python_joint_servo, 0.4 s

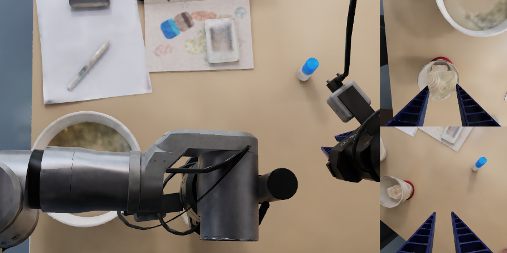R joints -21 -70 6 -120 -80 83 -86, 350 -269 212, 25 32 -91, 57 -82 -13, 29. L joints -92 18 -77 -90 84 90 -100, 276 -49 163, -2 17 -99, 100 10 0, 47. Camera 250 -37 1031, 17 -1 -99, -5 -100 0
right.servo_j([-0.358, -1.214, 0.100, -2.090, -1.395, 1.453, -1.507])
right.gripper.move(0.029)
left.servo_j([-1.610, 0.309, -1.350, -1.563, 1.460, 1.578, -1.739])
left.gripper.move(0.047)

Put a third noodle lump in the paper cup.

right.gripper.move(0.030)
left.servo_j([-1.595, 0.218, -1.387, -1.487, 1.425, 1.546, -1.755])
left.gripper.move(0.034)
